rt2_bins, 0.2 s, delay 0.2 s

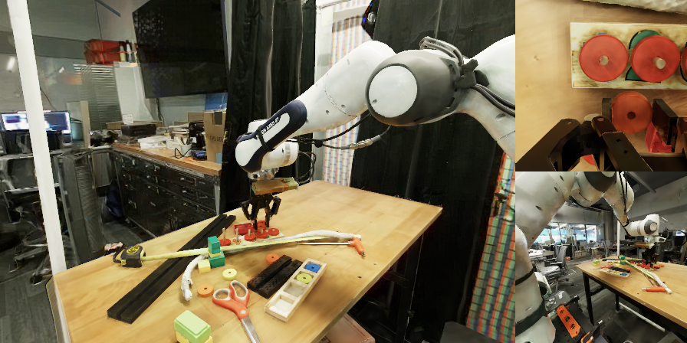R 719 -89 29, 1 1 -100, 37 93 1, 35. Camera 133 473 423, 70 -66 -25, -69 -72 -3

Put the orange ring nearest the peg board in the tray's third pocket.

0 99 146 138 128 132 144 255
